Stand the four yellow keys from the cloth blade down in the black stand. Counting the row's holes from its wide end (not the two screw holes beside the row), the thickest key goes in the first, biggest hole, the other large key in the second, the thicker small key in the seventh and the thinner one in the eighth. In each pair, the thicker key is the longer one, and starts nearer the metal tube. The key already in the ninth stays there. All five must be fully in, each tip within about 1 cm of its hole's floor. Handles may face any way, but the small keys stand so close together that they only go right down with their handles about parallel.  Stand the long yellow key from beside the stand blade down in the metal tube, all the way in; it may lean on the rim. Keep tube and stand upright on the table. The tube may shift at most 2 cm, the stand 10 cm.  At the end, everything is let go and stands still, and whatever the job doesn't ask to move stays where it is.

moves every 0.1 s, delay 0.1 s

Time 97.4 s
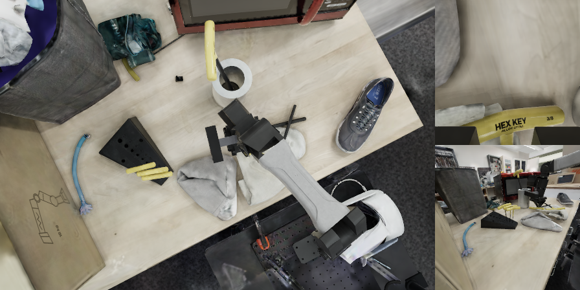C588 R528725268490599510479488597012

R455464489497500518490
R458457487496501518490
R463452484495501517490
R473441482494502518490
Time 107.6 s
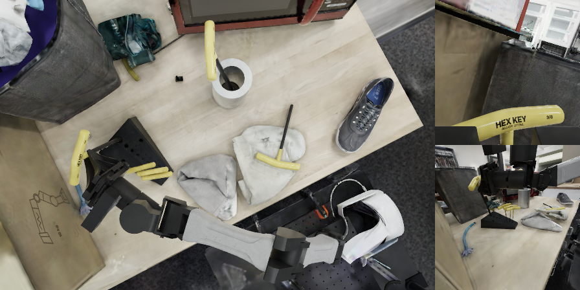C588 R427681251422494562561472574012

R500509501
R500508500
R500508500
R500508500
R500507500
R500507500
R500507500
R500507500
R500507500
R500507500
R500507500
R500507500
R500507499
R500507500
R500506500
R500506500
R500506499
R500508498
R501510497498500499490
R501511497
R501513496497500499490
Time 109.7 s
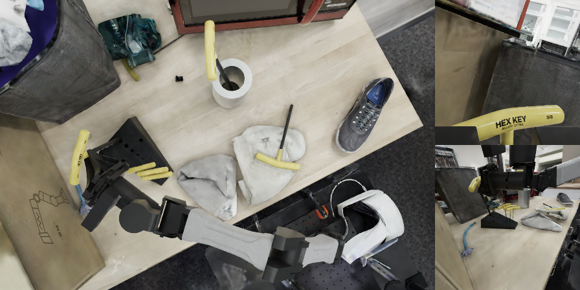C588 R427681251422494562561472574012

R501513496496500499490
R502514497496500499490
R502514498496501499490
R502514498496501499490
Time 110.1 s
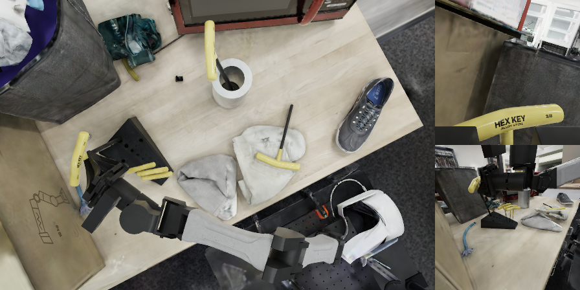C588 R426682251422493562561472574012

R503513499496501498490
R503513500496501498490
R503513500496501498490
R503513500496501498490
R503513500496501498490
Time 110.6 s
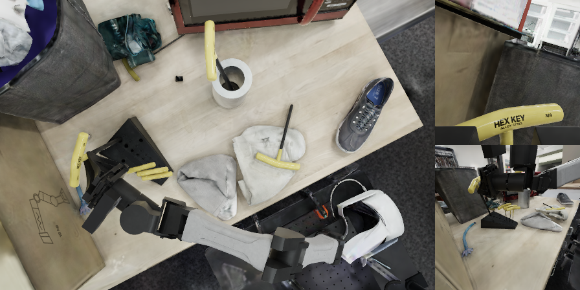C588 R426682250421493561561472575012

R502512500496501498490
R502511500496501498490
R502512500496501498490
R502512500495501498490
R502513499494501499490
R502514498493500500490
